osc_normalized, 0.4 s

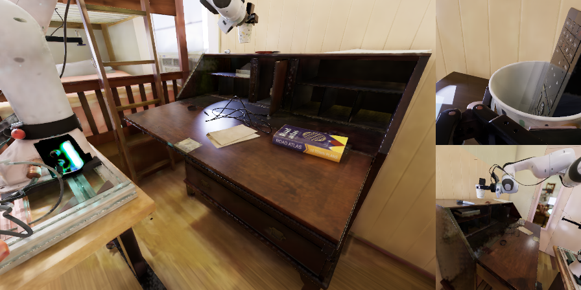R 897 -21 389, 94 31 -15, 32 -95 2, 82. Camera -40 -647 273, 65 59 -48, 66 -75 -2

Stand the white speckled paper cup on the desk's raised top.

[0.049, 0.007, -0.058, 0.002, -0.003, -0.001, -0.96]
